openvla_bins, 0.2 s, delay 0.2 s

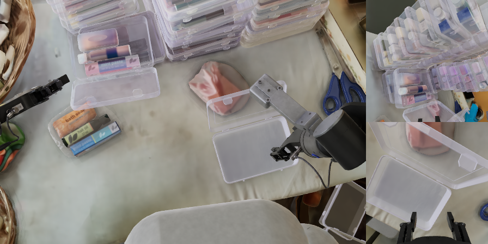R 207 37 1080, -13 6 99, 73 -67 13, 53. L -222 -69 973, 64 -47 61, 64 -10 -76, 22. Camera 1142, 0 -19 -98

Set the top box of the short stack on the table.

122 129 126 128 122 99 194 129 122 136 123 99 127 60
